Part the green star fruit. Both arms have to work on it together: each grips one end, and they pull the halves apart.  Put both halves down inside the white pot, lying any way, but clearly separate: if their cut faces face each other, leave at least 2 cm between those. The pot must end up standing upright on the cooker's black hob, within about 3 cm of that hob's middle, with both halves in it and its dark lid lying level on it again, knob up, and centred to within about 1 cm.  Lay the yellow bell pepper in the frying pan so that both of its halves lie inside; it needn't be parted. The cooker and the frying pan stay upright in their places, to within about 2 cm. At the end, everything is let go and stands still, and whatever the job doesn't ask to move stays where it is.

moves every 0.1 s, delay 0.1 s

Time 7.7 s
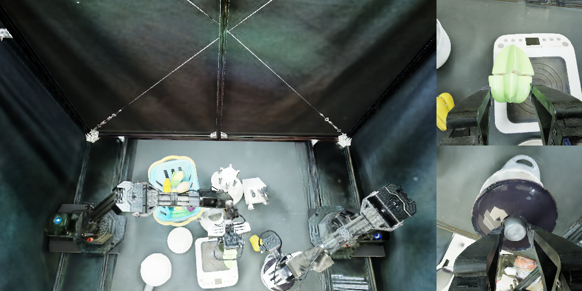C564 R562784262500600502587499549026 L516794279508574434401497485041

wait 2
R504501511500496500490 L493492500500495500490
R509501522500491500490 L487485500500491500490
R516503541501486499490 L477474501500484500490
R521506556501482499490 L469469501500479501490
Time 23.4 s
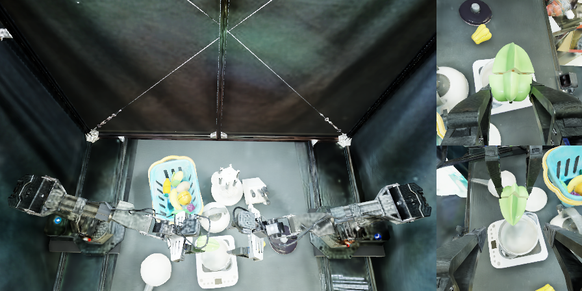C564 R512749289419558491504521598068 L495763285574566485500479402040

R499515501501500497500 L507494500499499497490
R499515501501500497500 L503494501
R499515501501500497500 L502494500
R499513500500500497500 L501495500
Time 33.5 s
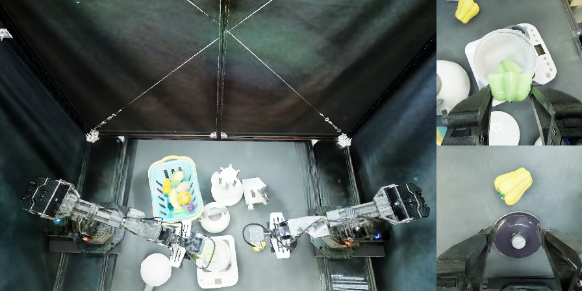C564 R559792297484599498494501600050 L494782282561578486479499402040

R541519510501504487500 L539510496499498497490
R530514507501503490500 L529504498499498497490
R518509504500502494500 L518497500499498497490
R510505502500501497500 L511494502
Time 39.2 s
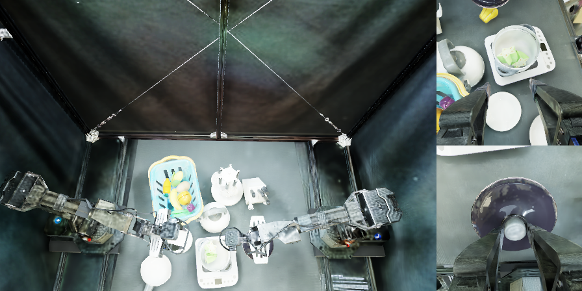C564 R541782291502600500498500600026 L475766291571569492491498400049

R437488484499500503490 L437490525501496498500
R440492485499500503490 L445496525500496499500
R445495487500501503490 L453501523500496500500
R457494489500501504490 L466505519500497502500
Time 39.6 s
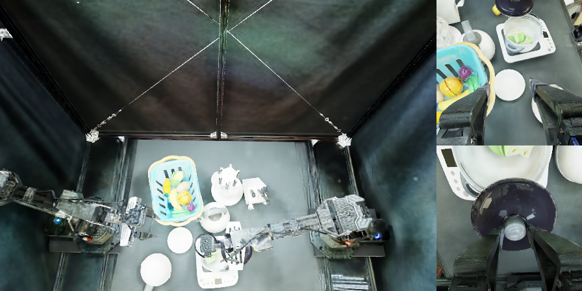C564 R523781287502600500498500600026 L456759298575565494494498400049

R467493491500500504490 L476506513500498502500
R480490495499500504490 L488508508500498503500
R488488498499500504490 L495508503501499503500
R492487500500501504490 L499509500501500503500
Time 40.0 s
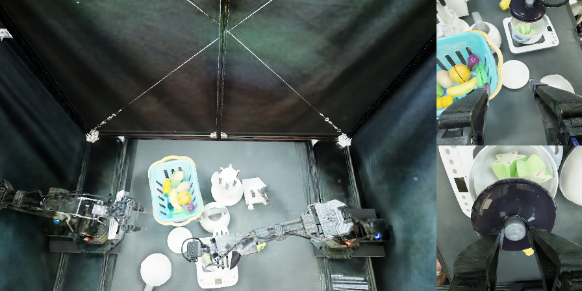C564 R513783284503600500498500600026 L446758304577564496497498400049

R494487500500501504490 L500509500501500503500
R494487500500500504490 L501509499500500503500
R494487500500500504490 L501509499500500503500
R495488500499500504490 L501508499
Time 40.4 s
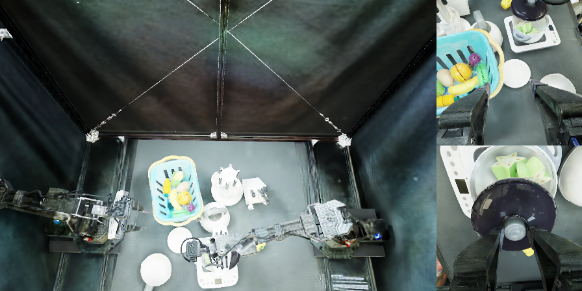C564 R512783284502600500498500600026 L446759304576564497498498400049

R497491500 L501505500
R498492500 L501503499
R499492501
R499495501
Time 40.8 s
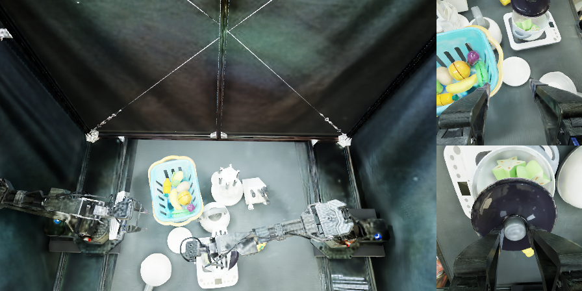C564 R511781283500600499498501600026 L446760304575566497498498400049

R499497501
hold
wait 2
R510500502 L510503496501502503493
R521500503 L520506492501505506493
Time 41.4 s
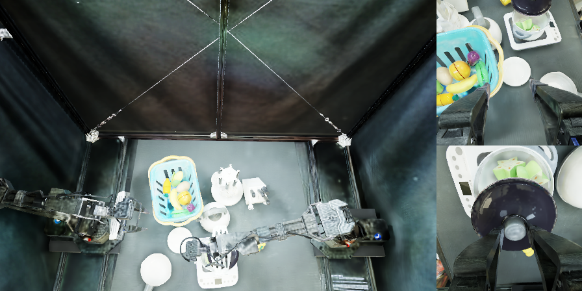C564 R511780283499600499498501600026 L447761304575566497498498400048

R539502506 L537508485502508509483
R550504509 L549507481501509511486
R561506511 L557514478501511513476
R567507511 L561519477501512514483
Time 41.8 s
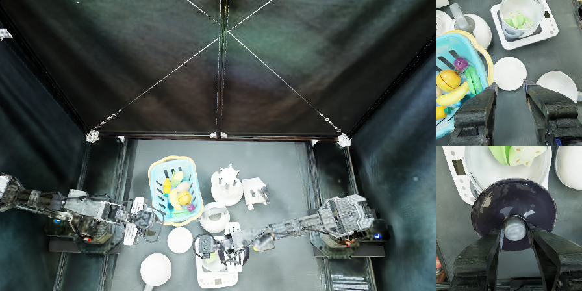C564 R521779285497600499498501600026 L456766299566575492488500401031

R570508511501500497490 L561526479500507508487
R570509510501500497490 L559530481499502501495
R563510509501500496490 L551528484499500497500
R554511507501500496490 L542525485499500496500
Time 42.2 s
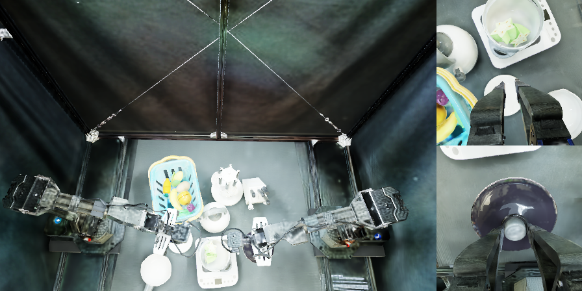C564 R545777290496600499498501600026 L478781290552584488478499402012

R541511505501500496490 L531516490499500497500
R531511504501500496490 L523507493499500496500
R519512502501500496490 L515497496499500496500
R511512501501500496490 L510490497499500496500
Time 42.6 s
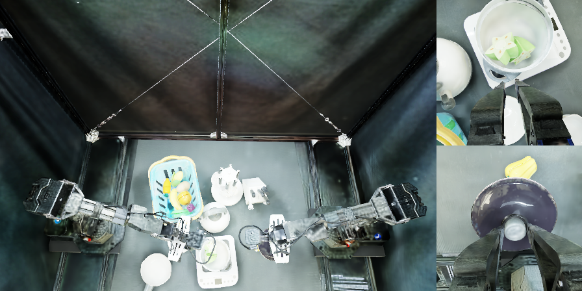C564 R557777291495600498499502600026 L487790287552584488478499402012

R507511500501500496490 L506487498499500496500
R506511499501499495490 L505486498499500496500
R506511500501500495490 L505486498499500496500
R506511500501500495490 L504487498499500497500
R506511500501500495490 L504488498499500497500
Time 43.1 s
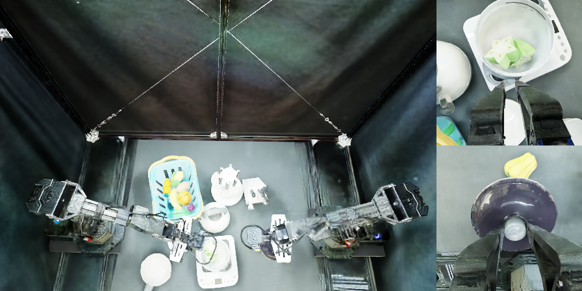C564 R559778292495600498499501600026 L488790287553584487478499402012

R504508500501500497490 L502491499
R502504500 L501495500
R500502500 L501497500
hold
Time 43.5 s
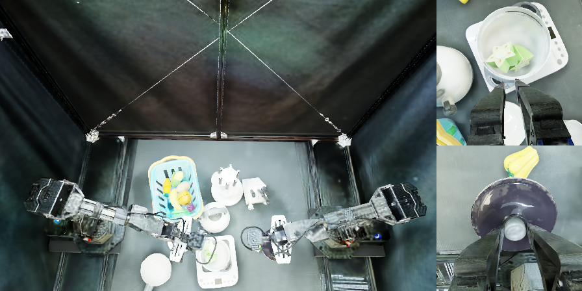C564 R560780291499600499498501600026 L489788287555583487478499402012

hold
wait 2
L504507499
L509514498
L513516498500500500495
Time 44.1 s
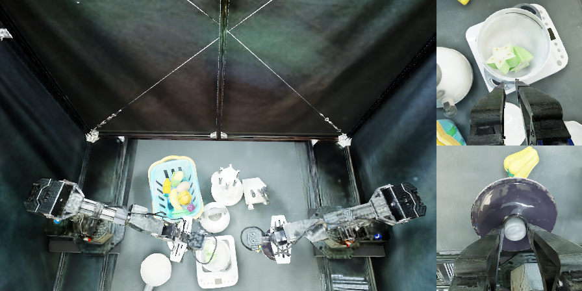C564 R560780291499600499498501600026 L490788286555582487478499402012

L513515498500500500495
L512512498
L512509498
L512507498
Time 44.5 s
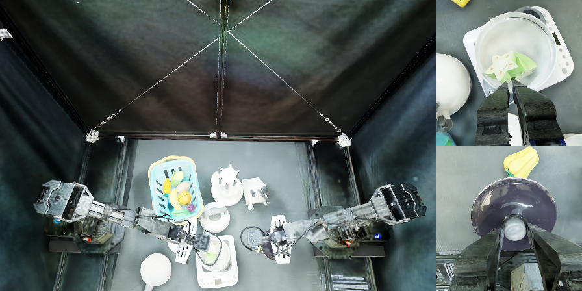C564 R560780291499600499498501600026 L494792286555582487478499402003

L511506498
L511506498
L511506498
L512506497
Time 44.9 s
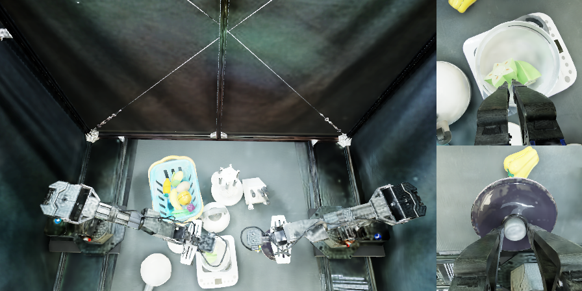C564 R560780291499600499498501600026 L498793285555582487478499402003

L512505497
L511505497
L510506497
L506504498
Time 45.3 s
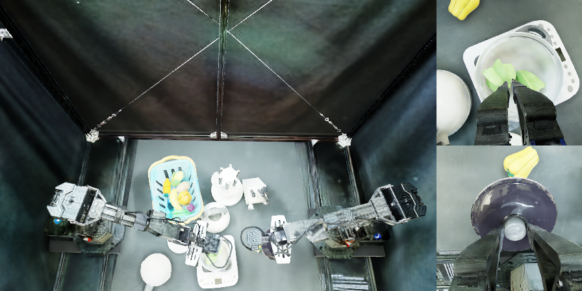C564 R560780291499600499498501600026 L502794284556582487478499402003

L502504499
L500503499
L500503499
L500503499
L499503499
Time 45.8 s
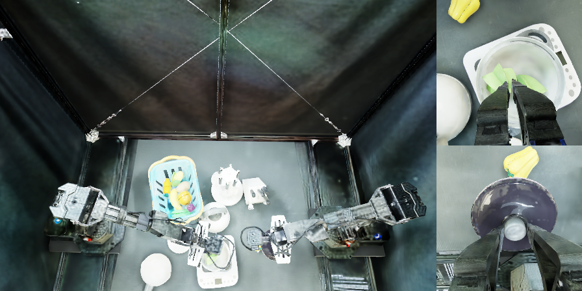C564 R560780291499600499498501600026 L503795284556582487478499402003

L499503499
hold
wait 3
L495491501
L491481502
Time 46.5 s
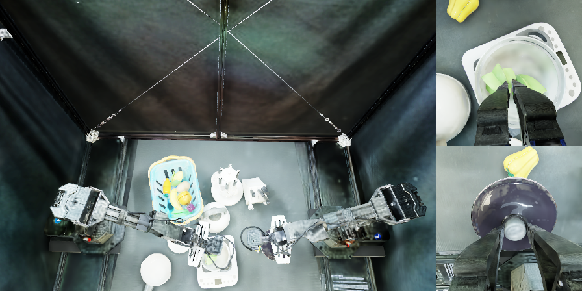C564 R560780291499600499498501600026 L503795283555582487478499402003

L484464504
L480452506
R488500498 L464453509500498497509
R476500496 L451458513500496495509
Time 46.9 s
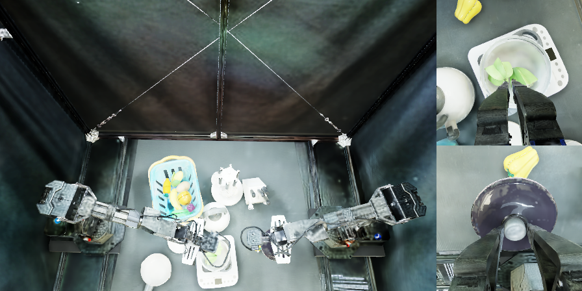C564 R560780291499600499498501600026 L499786284555583487478499402003

R458498492 L442464514499495493515
R445496491 L438469514499495492511
R439496490 L437475517500494493516
R436496491 L437479520500494493512
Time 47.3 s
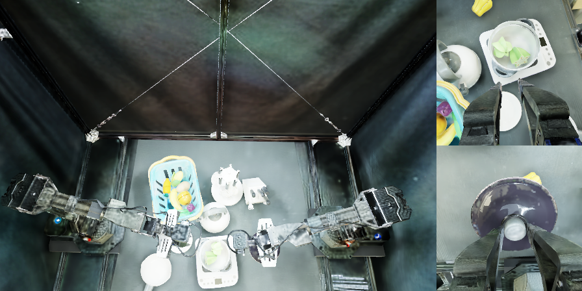C564 R546781289500600500499500600026 L479769290564576490486498401023

R436495492 L438486524501494493516
R436495492 L439490527500494494511
R439494492 L447496525500495496512
R443493493 L455500523500495497508
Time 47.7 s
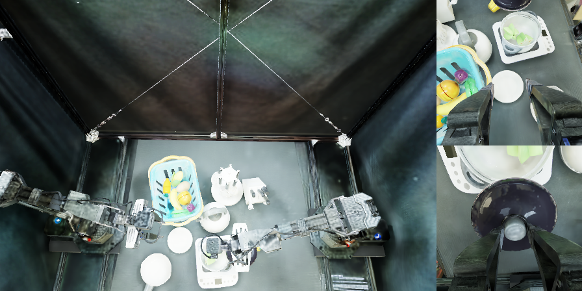C564 R525782285500600500499500600026 L458760297573568493493498400041

R456492495 L468503519501496498507
R468492497 L477505514501497500500
R481492499 L488507508
R489492500 L495508505
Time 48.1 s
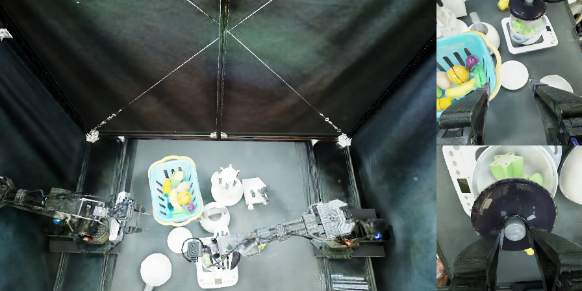C564 R512782283501600500499500600026 L447758303576564496497498400049

R494491501 L499508503
R495490502 L500508503
R495491502 L500508502
R495491502 L500508502
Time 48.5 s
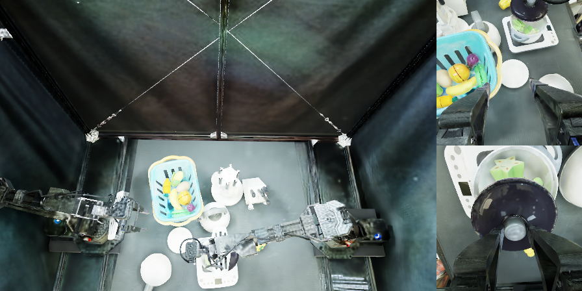C564 R511782283501600500499500600026 L446758303576564496497497400049

R497492502 L500507502
R498494501 L500506501
R499495500 L501503501
R500495499
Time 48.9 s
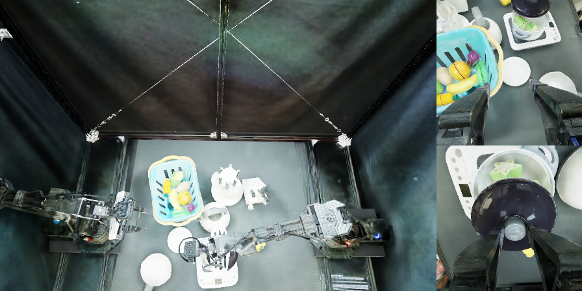C564 R510781283500600499499500600026 L446760304575566497498498400049

R500496499
R499496500
R500496499
R500497500
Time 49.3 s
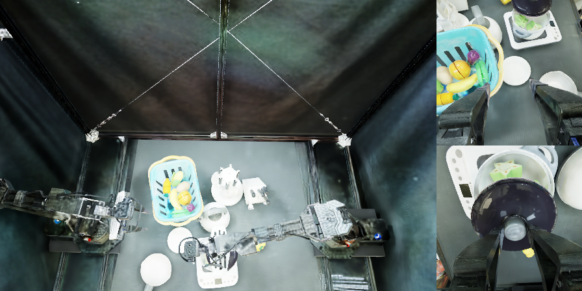C564 R510781283500600499499501600026 L446760304575566497498498400049

R500498501
hold
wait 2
R491503500
R482507501
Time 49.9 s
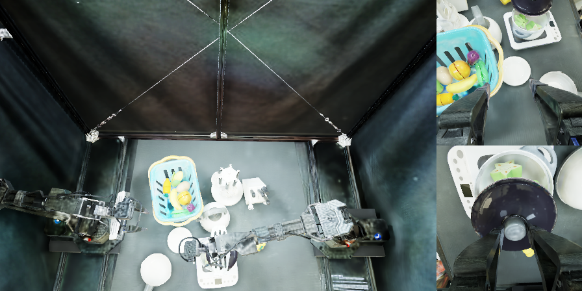C564 R510780283498600499498501600026 L446760304575566497498498400049

R481514502
R485521502
R492522501500500497490
R495522501
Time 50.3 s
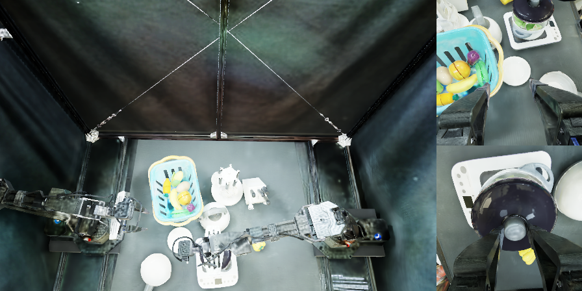C564 R504781283497600499498501600026 L446760304575566497498498400049

R498517501
R499514501
R500512501
R501511501
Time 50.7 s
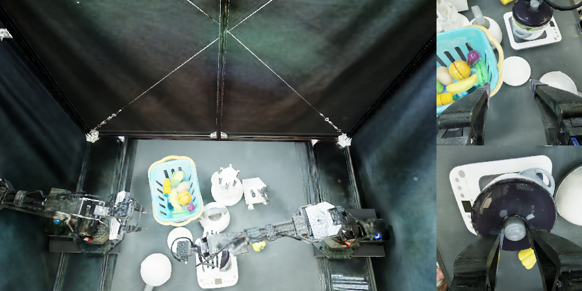C564 R503783284497600499498501600026 L446760304575566497498498400049

R501511501
R501511501
R500509501
R501506500
R500503500501500499521
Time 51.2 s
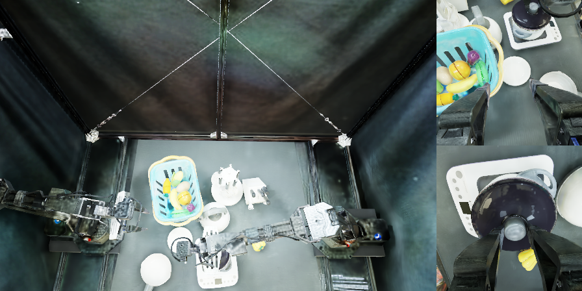C564 R503785284499600499498501600026 L446760304575566497498498400049

R500500499500500500521
R501500499500500500515
hold
hold
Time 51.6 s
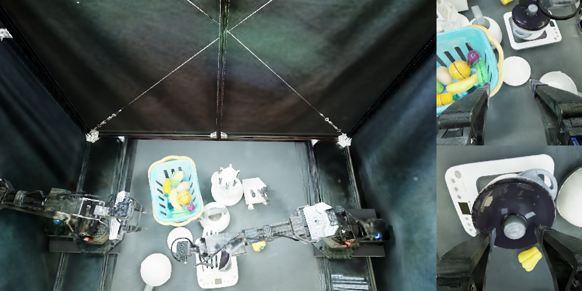C564 R503786284499600499498501600045 L446760304575566497498498400049

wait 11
R500488501
R500477500
R508469502501505502505
R516464503501510505505
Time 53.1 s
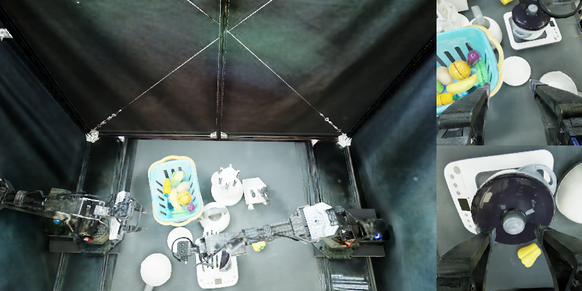C564 R504784284501600500499500600046 L446760304575566497498498400049

R533475507502519507507
R547489508503524507505
R553499508504526508507
R554504508504526508505
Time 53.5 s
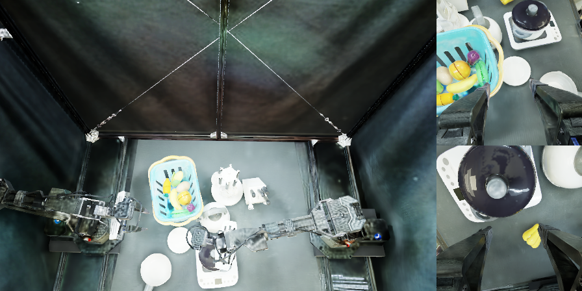C564 R517776286494600503525498597054 L446760304575566497498498400049

R551510508504526507507
R549516508504526507505
R545526508504526506507
R541532508505525506505
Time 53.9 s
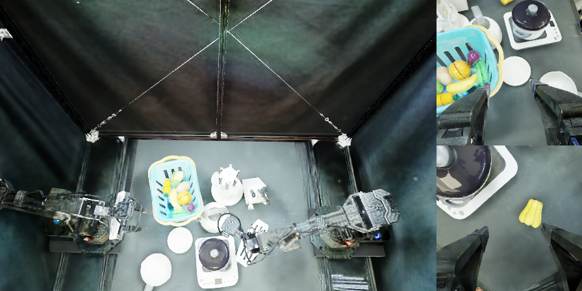C564 R536780288487598512558498582063 L446760304575566497498498400049

R532534507504521505506
R526534505504518504500
R518528504503512502500
R513521502503508501500
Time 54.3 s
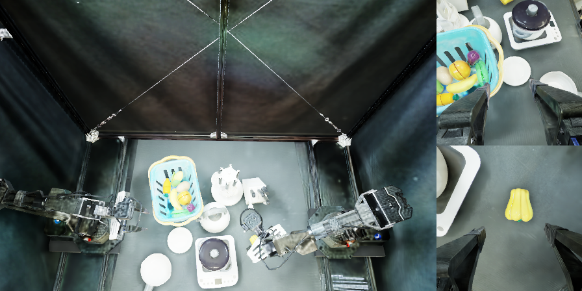C564 R547790289484597519578500562069 L446760304575566497498498400049

R507513502502504500500
R504508501
R502506500
R502505500
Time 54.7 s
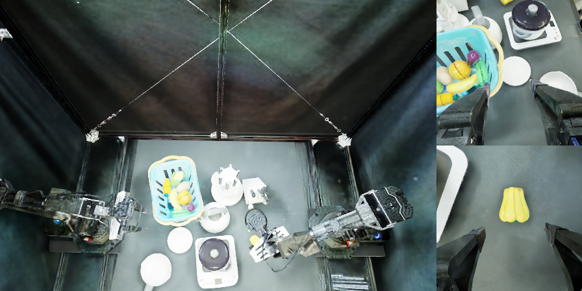C564 R549793289484596521582501558069 L446760304575566497498498400049

R502505500
R501505500
R502505500
R501504500
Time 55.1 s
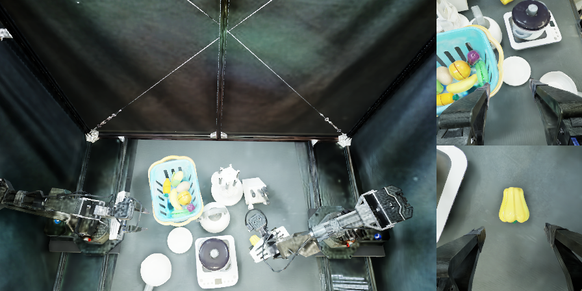C564 R549793289484596522582501558069 L446760304575566497498498400049

R500502500
hold
hold
hold
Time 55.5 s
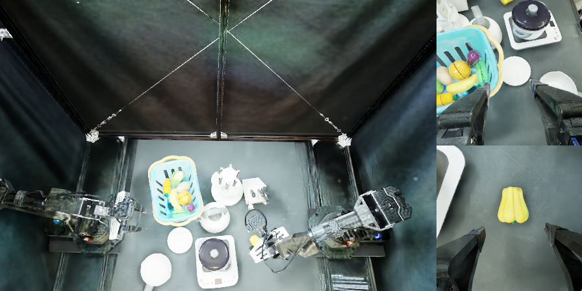C564 R549794289485596522582500558069 L446760304575566497498498400049

hold
R499508500
R500517501
R499525502
R499529503
R499529504
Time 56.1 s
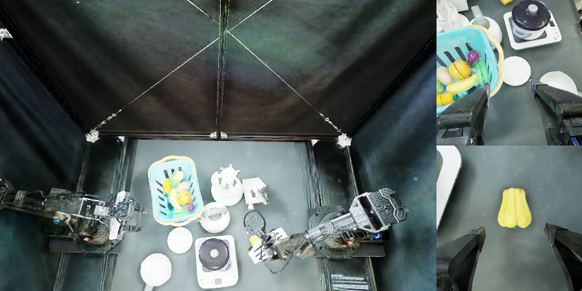C564 R549800289485596522581500558069 L446760304575566497498498400049

R499527505
R500524506
R499521506
R500513506
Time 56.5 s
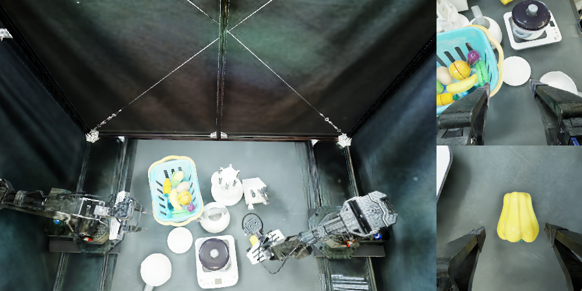C564 R548809289484596522581500559069 L446760304575566497498498400049

R500506505
R501502504
R501501504
R502501504500502500494
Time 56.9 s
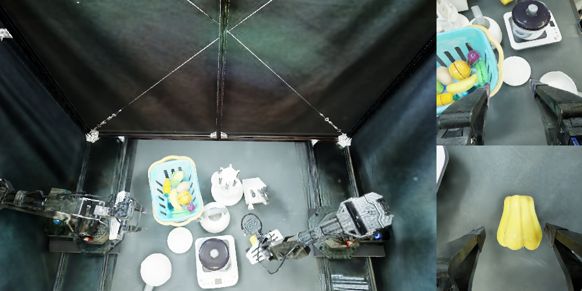C564 R548811290484596522581500559069 L446760304575566497498498400049

R502501504500502500494
R501500503500502500487
R500500502500501500487
R500500501500501500487
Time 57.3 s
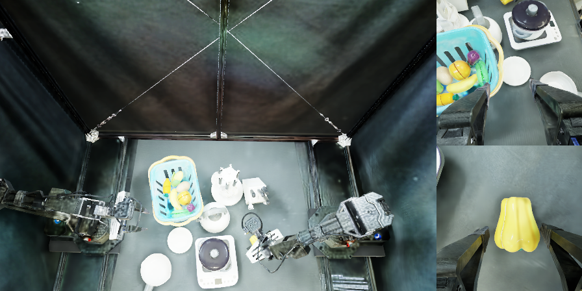C564 R548812290485596523582500558057 L446760304575566497498498400049

R500500501500500500487
R500500500500500500487
R500500500500500500487
R500500500500500500494
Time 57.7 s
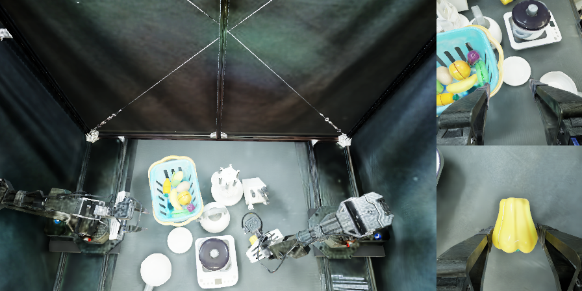C564 R548812291485596523582500557049 L446760304575566497498498400049

R500500500500500500494
R500492500500500500494
R500484500500500500504
R499472500
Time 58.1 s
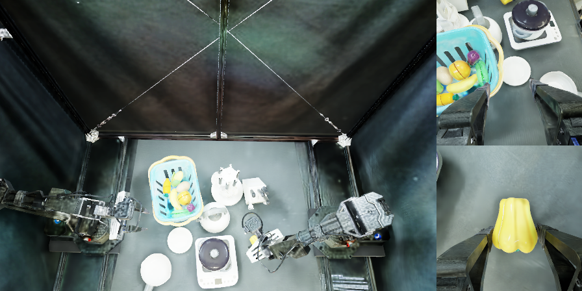C564 R549811291486596523582498557049 L446760304575566497498498400049

R496463498
R493462497
R493463497
R493474497
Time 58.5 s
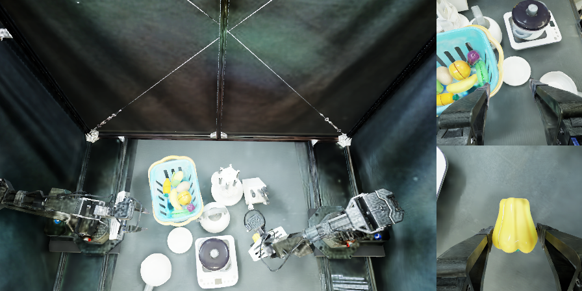C564 R550802291487596524582497557049 L446760304575566497498498400049

R493484497
R493491497
R492492497
R494494498
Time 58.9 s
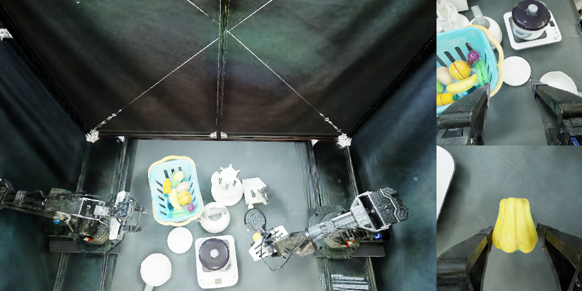C564 R550798291487596523582498557049 L446760304575566497498498400049

R496497498
R498498499
hold
hold
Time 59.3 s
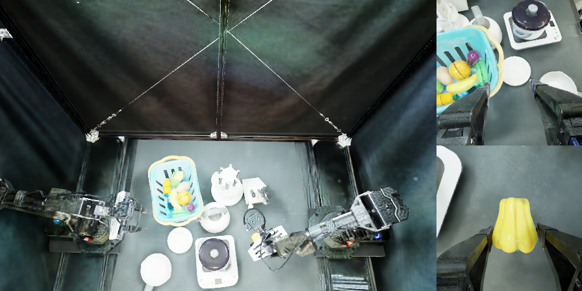C564 R548797291485596523582499557049 L446760304575566497498498400049

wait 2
R496490499501496501500
R491479498501493502500
R483463496502487505500
R477453494503483507500
R464450491504479509500
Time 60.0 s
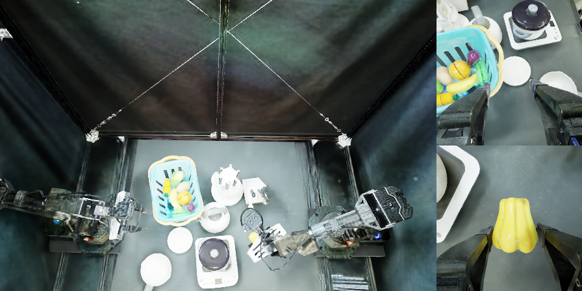C564 R545790291481596522577501564049 L446760304575566497498498400049

R453453487504475510500
R440466483504474510500
R433482482504476509500
R428495482503477509500
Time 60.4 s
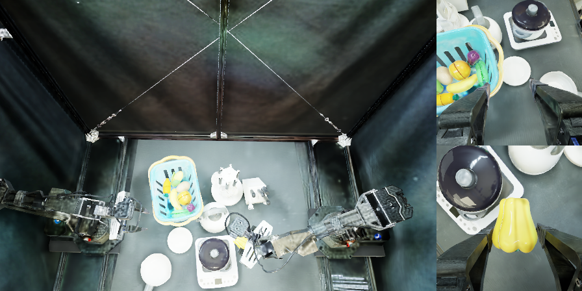C564 R527773288461591517550505586049 L446760304575566497498498400049

R427501483503478509500
R427502483503479509500
R426502482503479509500
R426501482502479509500
